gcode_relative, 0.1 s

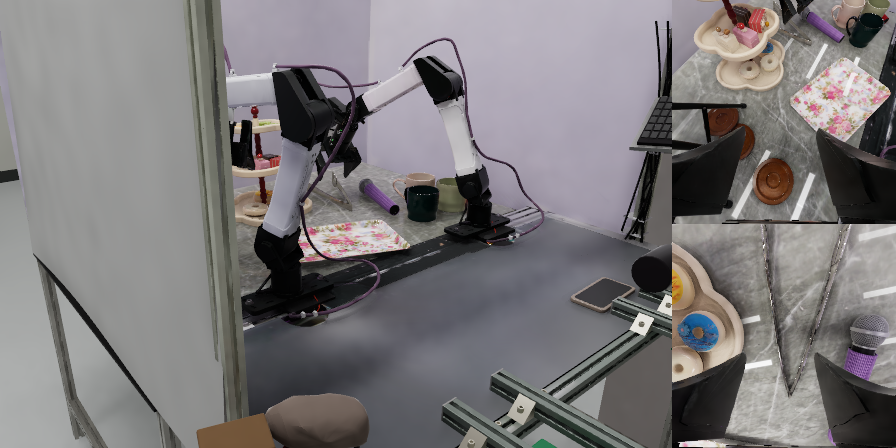R 448 -164 94, 64 -10 -76, -19 -98 -2, 86. L 250 270 247, 44 -83 -34, -88 -47 0, 85. Camera -881 879 583, 73 -58 -36, -62 -78 0

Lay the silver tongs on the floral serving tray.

T1 G91 G1 X5.3 Y-2.6 Z-0.4 A0.2 B0.4 C-0.5 S86.5
T2 G91 G1 X0.0 Y0.0 Z0.0 A0.0 B0.0 C0.0 S86.3
